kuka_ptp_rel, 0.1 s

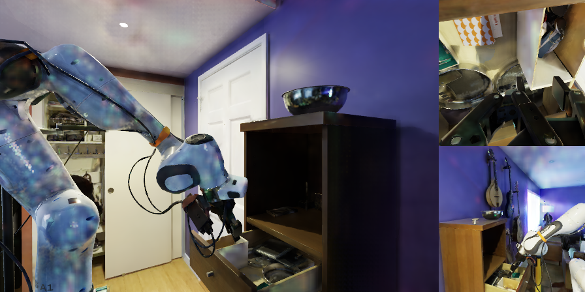R joints 17 -29 -30 -163 15 159 -23, 444 -44 234, 44 24 -86, -3 97 25, 36. Camera 97 -627 513, 45 89 0, 89 -45 1

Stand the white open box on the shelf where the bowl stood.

PTP_REL {A1 0.00, A2 0.02, A3 0.03, A4 -0.03, A5 0.07, A6 0.04, A7 -0.05}
GRIP(36.2)
